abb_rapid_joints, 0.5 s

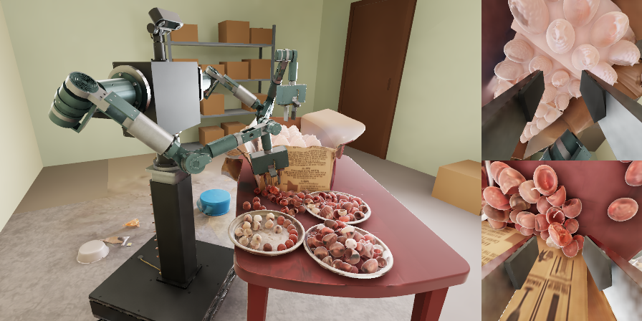R joints -47 113 47 -58 21 88 111, 435 129 89, 10 26 -96, -86 -45 -21, 50. L joints -141 -72 121 -111 -58 138 -23, 450 374 327, 0 0 -100, -58 -82 0, 40. Camera 672 -925 578, -32 88 -34, 94 34 0
T_ROB_R: MoveAbsJ [-47.0,112.9,47.0,-58.1,20.7,88.2,111.4], vmax, fine, tool0;
T_ROB_R: g_MoveTo 50.1;
T_ROB_L: MoveAbsJ [-141.5,-71.8,120.6,-110.8,-58.4,138.3,-22.7], vmax, fine, tool0;
T_ROB_L: g_MoveTo 40.2;

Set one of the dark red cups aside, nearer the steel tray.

T_ROB_R: MoveAbsJ [-45.9,113.6,45.1,-52.8,22.3,83.8,111.4], vmax, fine, tool0;
T_ROB_R: g_MoveTo 50.4;
T_ROB_L: g_MoveTo 40.1;
